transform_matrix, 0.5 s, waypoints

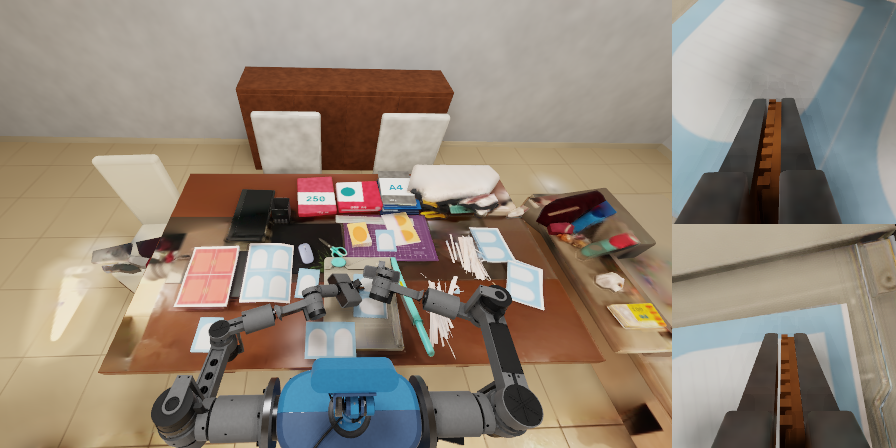R 517 -176 93, 46 -11 -88, -22 -97 0, 0. L 467 -100 66, 34 -71 -62, -90 -43 0, 0. Camera -64 48 1156, 63 -3 -78, -2 -100 3
right matrix: 0.861 -0.224 0.457 0.517 -0.198 -0.975 -0.105 -0.176 0.469 0.000 -0.883 0.093; gripper: 0.000
left matrix: 0.262 -0.904 0.338 0.467 -0.557 -0.427 -0.712 -0.100 0.788 -0.001 -0.615 0.066; gripper: 0.000

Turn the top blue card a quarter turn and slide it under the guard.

right matrix: 0.860 -0.228 0.456 0.518 -0.201 -0.974 -0.107 -0.176 0.468 0.000 -0.884 0.093
left matrix: 0.261 -0.904 0.339 0.458 -0.557 -0.427 -0.712 -0.102 0.788 -0.003 -0.615 0.060
